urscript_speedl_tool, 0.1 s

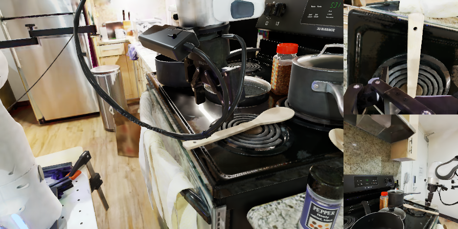R 69 198 408, 9 99 7, -44 -2 90, 88. Camera 333, -3 44 90, 100 7 0

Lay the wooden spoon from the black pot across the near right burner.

speedl(in_tool([-0.005, 0.001, -0.055, 0.00, 0.00, 0.00]), a=5)
rq_move(0)
